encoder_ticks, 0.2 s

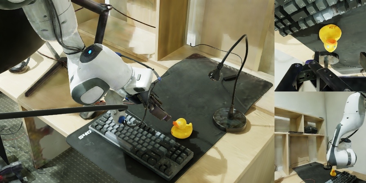R joints 9 31 -8 -133 34 206 -10, 634 -104 114, 60 -27 -75, 41 91 0, 72. Camera -32 -697 814, 56 60 -57, 73 -68 0
2149,2400,1956,531,2430,4389,1932,72

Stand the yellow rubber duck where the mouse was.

2127,2422,1959,558,2412,4376,1933,72
